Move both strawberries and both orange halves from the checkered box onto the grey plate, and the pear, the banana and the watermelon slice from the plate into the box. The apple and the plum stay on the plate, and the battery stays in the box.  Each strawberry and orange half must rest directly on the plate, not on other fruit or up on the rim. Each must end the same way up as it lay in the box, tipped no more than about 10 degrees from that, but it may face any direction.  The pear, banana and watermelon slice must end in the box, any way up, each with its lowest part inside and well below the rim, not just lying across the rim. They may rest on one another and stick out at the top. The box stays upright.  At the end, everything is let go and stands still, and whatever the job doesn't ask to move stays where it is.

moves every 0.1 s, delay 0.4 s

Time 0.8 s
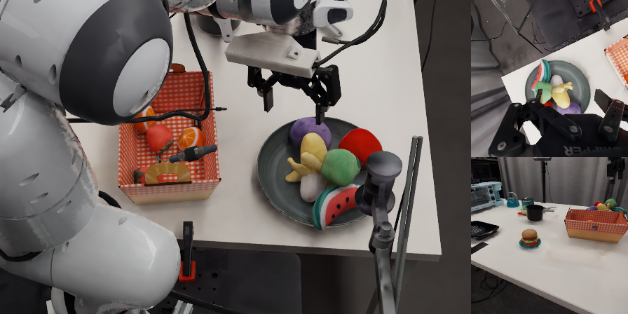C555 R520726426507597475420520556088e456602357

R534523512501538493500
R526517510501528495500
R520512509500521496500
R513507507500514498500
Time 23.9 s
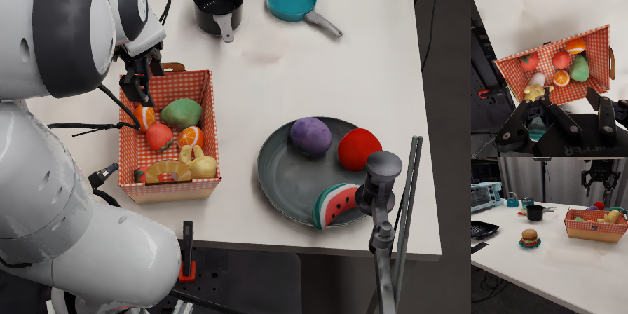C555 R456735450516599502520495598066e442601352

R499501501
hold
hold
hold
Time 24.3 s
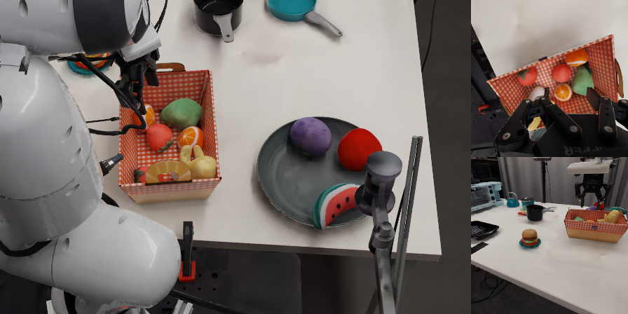C555 R453744453512599497526500597066e446603365

hold
hold
hold
hold
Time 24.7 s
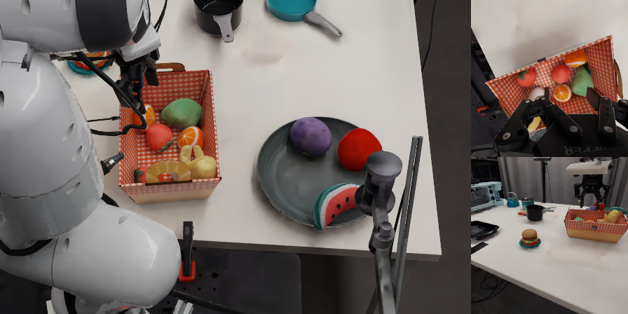C555 R453744453512599497526500597066e446603365

R499499498
R498499498
R499499498
R499499498
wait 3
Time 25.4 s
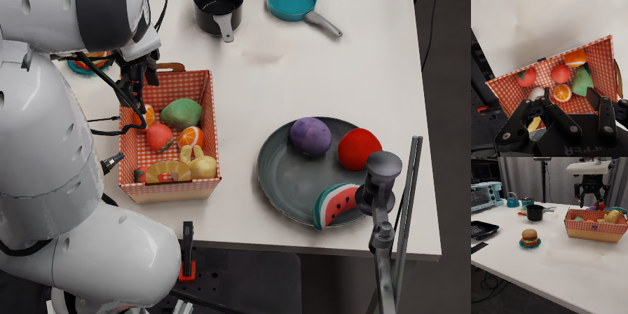C555 R453744453512599497526500597066e446603365

hold
hold
hold
hold
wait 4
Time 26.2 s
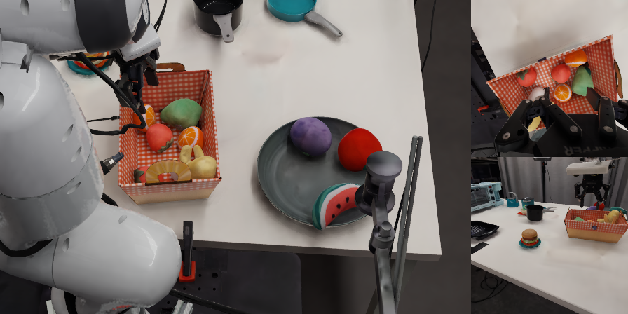C555 R453744453512599497526500597066e446603365

hold
R500507501500499500500
R501513500500498500500
R503529501500496500500
R505544503500494500500
R507555505500493500500
R507561505500493501500
R505559506501495501500
R504554507501497501500
R502545508
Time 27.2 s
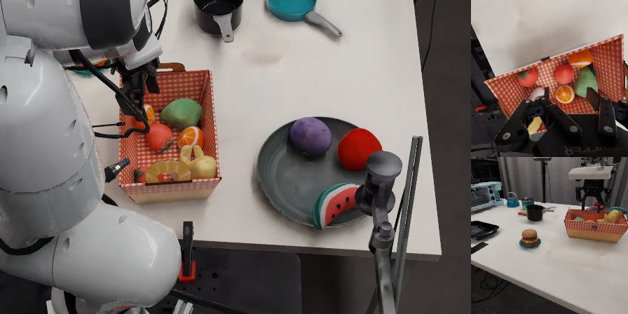C555 R454749451513599497522501598066e447604368

R500538510
R499530511
R499525510
R498519510
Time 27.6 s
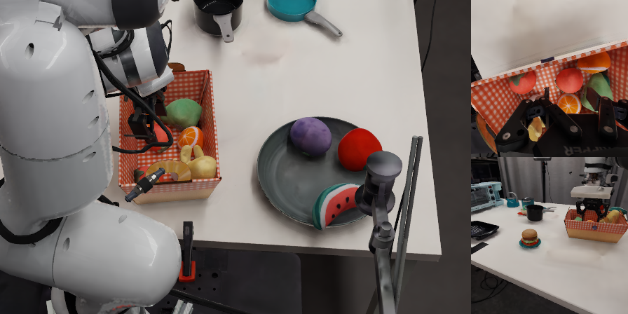C555 R456764450513599496517501598066e452608380

R498514509
R498510509
R498508508
R498508508502499501460
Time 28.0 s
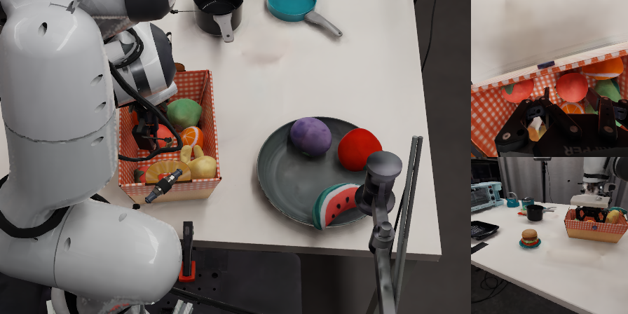C555 R457771450513599496517502598066e453612387

R498507507502499501460
R498507506501500501460
R499505504501500501460
R499503502501500500460
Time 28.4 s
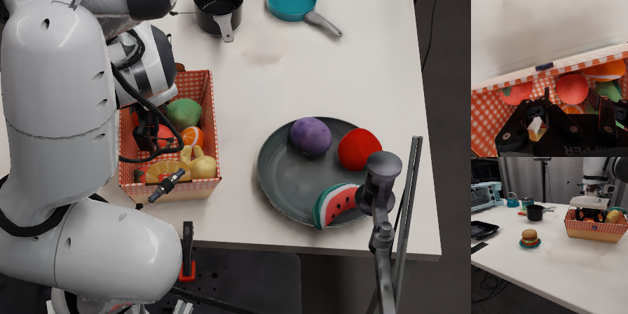C555 R457772450512599496517502598065e454613388

R499501501500500500460
R500494499500500500460
R500486497500500500460
R500470494
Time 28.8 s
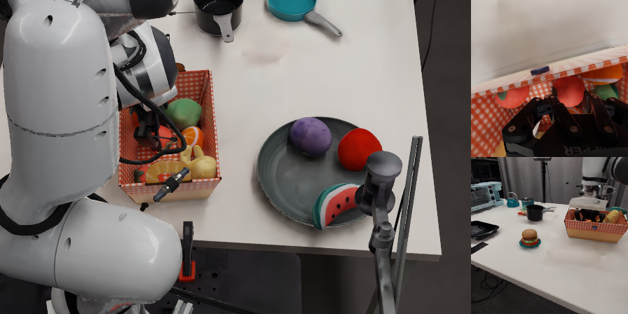C555 R456773452512599498517500599043e454614390

R500455490
R502436484
R505422477499498500490
R520423471499491500490
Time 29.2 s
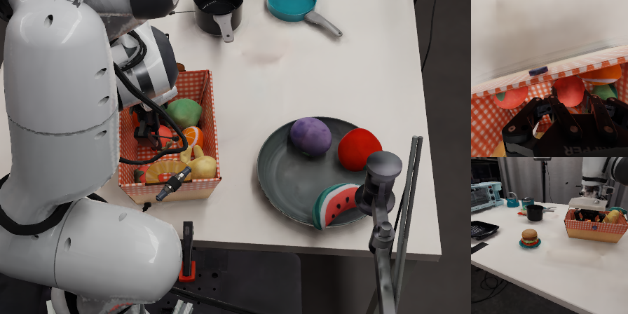C555 R456772452512599498517500599043e454613389

R534430466499484499490
R555450463499473499490
R570468463499466500490
R580483464498461501490
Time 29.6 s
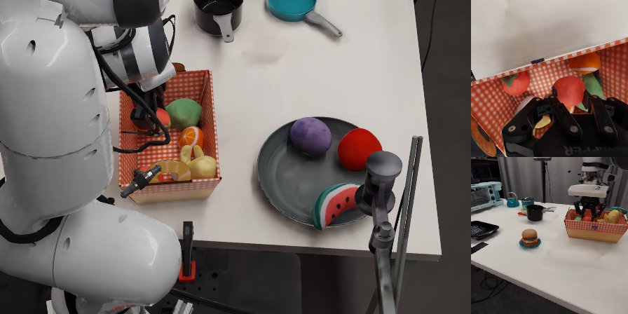C555 R456759453511599499517499599043e451607378

R582492468498459502490
R580496473499458502490
R578498477500457502490
R577499480500456502490
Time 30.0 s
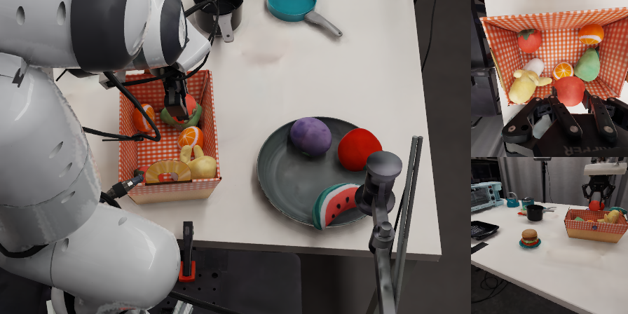C555 R473744447513599502491499600043e449602361

R576500483500457502490
R556501490500468502490
R557503492500468501490
R560505493500465501490
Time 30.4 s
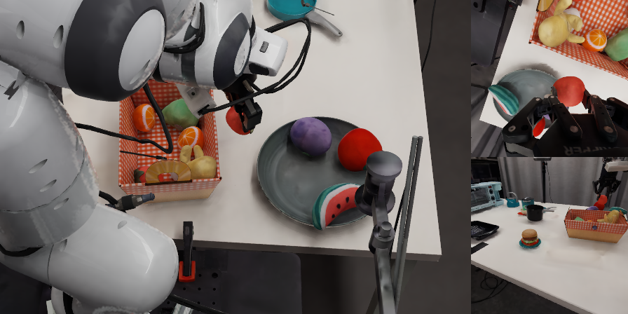C555 R499743440511599505452501588043e453602358

R558511493500467501490
R554516493500471501490
R536519496500480501490
R520520500500487501490
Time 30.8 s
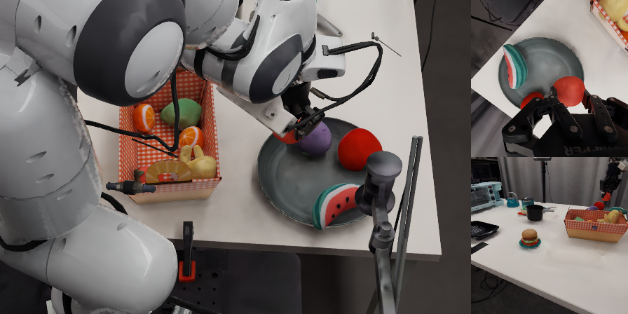C555 R521743435508599509422501562043e459603362

R508514503500493501490
R502507504501496501490
R500501504502497502490
R498498504502498502490
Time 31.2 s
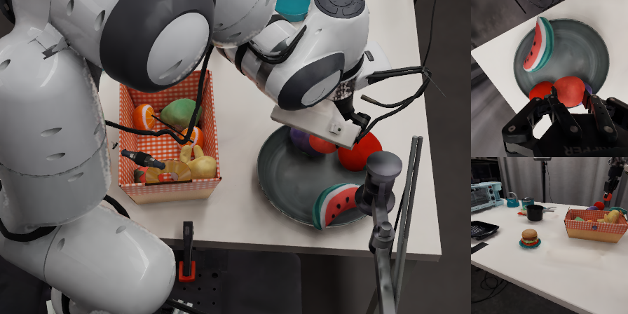C555 R535747433506599509410501543043e465606368

R498497504502498502490
R497497503
R497498502
R498498500
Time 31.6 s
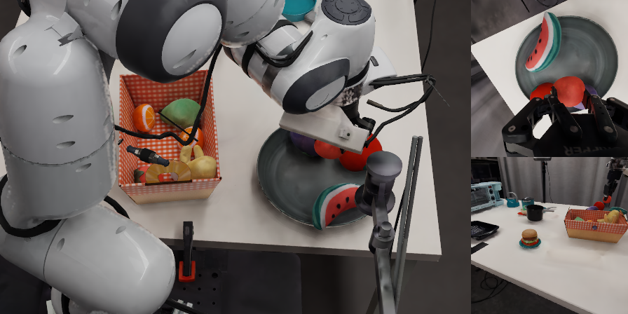C555 R536750433506599508409502541043e467607372

R498498499
R498498498
R498498499
R498498499
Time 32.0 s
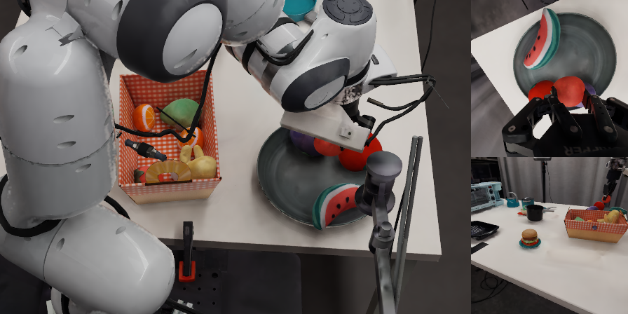C555 R535749434505599510408501540043e467607372

R499498500
R499498500
hold
hold
